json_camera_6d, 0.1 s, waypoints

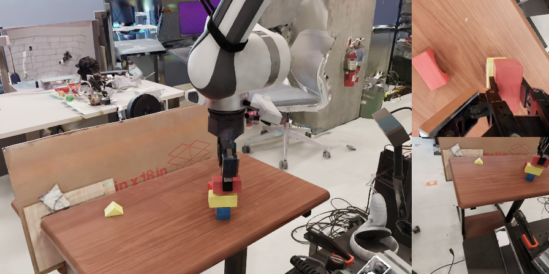R 44 96 832, 2 93 36, 6 35 -93, 30. Camera 484, 0 -93 -37
{"arm": {"position": [0.044, 0.096, 0.832], "rotation": [0.998, -0.042, 0.052, 0.064, 0.354, -0.933], "gripper": 0.030}}

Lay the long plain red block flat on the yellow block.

{"arm": {"position": [0.038, 0.102, 0.839], "rotation": [0.998, -0.030, 0.063, 0.070, 0.373, -0.925], "gripper": 0.000}}
